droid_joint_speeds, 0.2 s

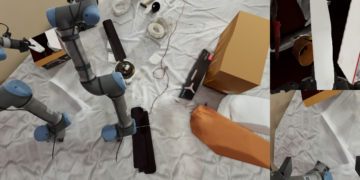R joints -75 -128 -1 -141 131 -1, 576 -58 611, -15 63 -76, 20 -74 -65, 87. L joints -53 -113 -78 -76 56 -7, 700 412 280, 38 -42 -82, 55 -62 57, 18. Camera -15 -449 1318, 30 0 -95, -1 -100 0

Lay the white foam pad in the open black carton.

[0.00, 0.00, 0.00, 0.00, 0.00, 0.00, 0.00, -0.01, -0.05, -0.09, 0.15, 0.00, -0.01, 1.00]
